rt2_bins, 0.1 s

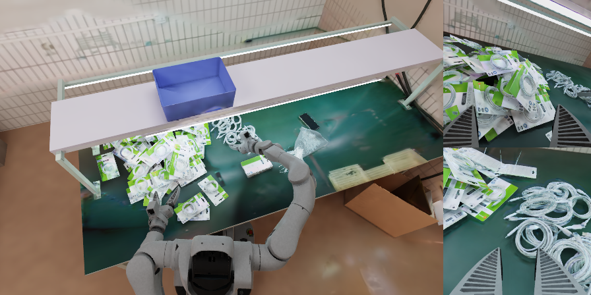R 741 -101 62, 54 48 -69, 67 -74 1, 55. L 355 257 173, 93 -1 -36, 12 -94 31, 119. Camera -135 -12 1396, 53 0 -85, 3 -100 2

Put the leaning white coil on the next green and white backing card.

0 136 135 120 129 128 128 200 128 128 128 128 128 128 2
